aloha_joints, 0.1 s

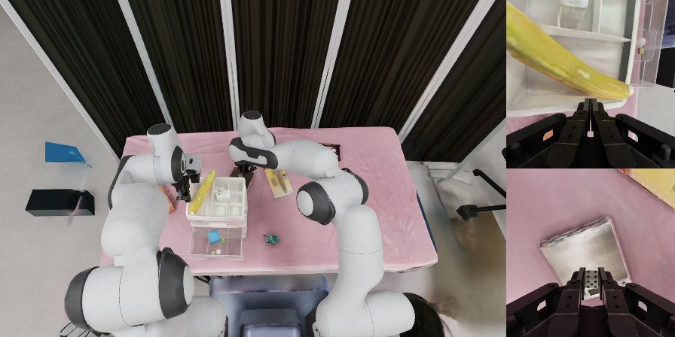R joints 6 52 27 -79 -9 121 28, 624 95 63, -17 16 -97, -69 -72 0, 15. L joints 1 -13 5 -137 -1 113 50, 409 285 245, -19 -6 -98, -98 -1 19, 2. Camera -99 26 1244, 53 1 -85, -1 -100 -2
[0.015, -0.225, 0.086, -2.400, -0.026, 1.979, 0.881, 0.02, 0.102, 0.906, 0.470, -1.374, -0.162, 2.120, 0.495, 0.17]

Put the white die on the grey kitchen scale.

[0.014, -0.214, 0.087, -2.403, -0.030, 1.970, 0.886, 0.01, 0.115, 0.929, 0.456, -1.344, -0.178, 2.119, 0.507, 0.00]
